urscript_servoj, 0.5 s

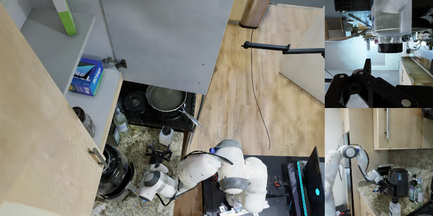R joints -14 19 15 -125 -75 89 146, 469 -254 175, -21 -95 -24, 97 -23 4, 87. Camera 448 263 1602, 1 -46 -89, -100 -3 0
servoj([-0.2495, 0.3319, 0.2609, -2.1749, -1.3098, 1.5512, 2.5449])
rq_move(1)

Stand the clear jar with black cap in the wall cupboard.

servoj([-0.2530, 0.3320, 0.2578, -2.2052, -1.3116, 1.5668, 2.5356])
